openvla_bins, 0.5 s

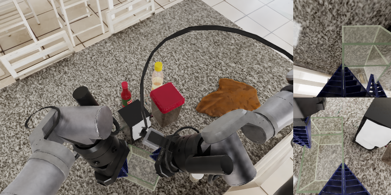R 17 178 692, -58 22 79, 39 -77 50, 3. L -63 223 661, 23 61 76, 38 -77 51, 3. Camera 770, 0 -55 -84

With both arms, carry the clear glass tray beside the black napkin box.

92 128 121 127 89 67 0 112 145 110 128 89 68 0
